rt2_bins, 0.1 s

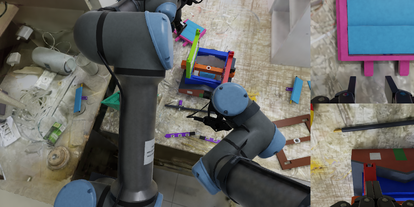R 435 -68 176, 42 -3 -90, 8 100 0, 2. L 817 180 76, 7 -4 -100, -50 -87 0, 34. Camera 91 7 885, 36 21 -91, 23 -96 -13

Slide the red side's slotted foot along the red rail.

0 131 128 128 128 128 128 249 128 128 128 128 128 128 156
